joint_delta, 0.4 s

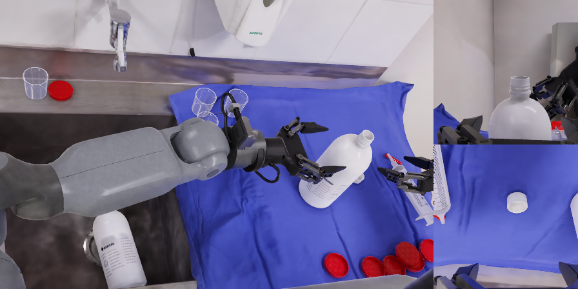R joints 48 -29 -92 99 -122 20 31, 423 -529 403, 75 24 -61, -30 95 0, 88. L joints 4 -78 56 -81 -55 -3 15, 419 -336 473, 7 -100 -5, -100 -7 0, 89. Camera -3 185 1121, 52 -34 -78, -19 -94 28

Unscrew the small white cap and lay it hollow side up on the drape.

done
